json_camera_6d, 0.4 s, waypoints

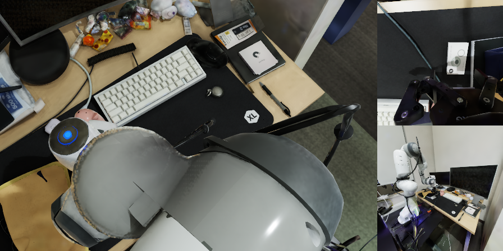R -198 137 886, 0 36 93, -82 54 -21, 88. Camera 936, 0 -36 -93
{"arm": {"position": [-0.198, 0.137, 0.886], "rotation": [0.574, 0.765, -0.292, -0.819, 0.536, -0.206], "gripper": 0.088}}

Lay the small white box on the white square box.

{"arm": {"position": [-0.214, 0.140, 0.898], "rotation": [0.559, 0.776, -0.293, -0.829, 0.523, -0.197], "gripper": 0.088}}
